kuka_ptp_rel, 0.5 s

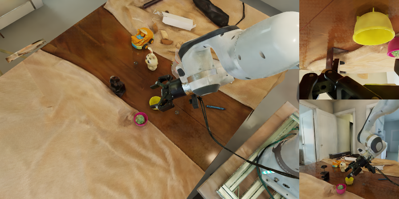R joints 50 20 -35 -142 130 137 -151, 521 204 69, 53 59 -60, -76 65 -3, 88. Camera 186 478 896, 36 -28 -89, -65 -76 -2

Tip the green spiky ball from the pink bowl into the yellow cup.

PTP_REL {A1 6.95, A2 3.40, A3 5.54, A4 5.27, A5 -30.76, A6 11.71, A7 32.26}
GRIP(87.7)
